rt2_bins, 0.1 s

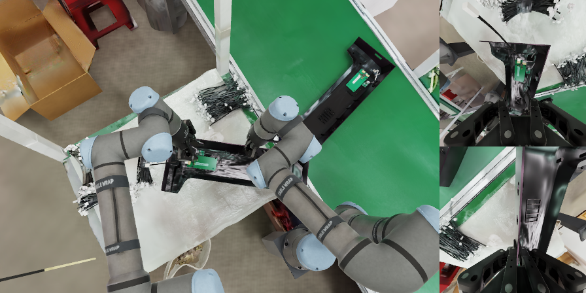R 414 -253 181, 0 34 -94, -77 60 22, 4. L 475 -87 282, -40 -22 -89, 79 -57 -21, 44. Camera 216 -30 1421, 20 -11 -97, -49 -87 0

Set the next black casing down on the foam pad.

0 127 137 128 128 128 130 255 128 128 128 128 128 128 126
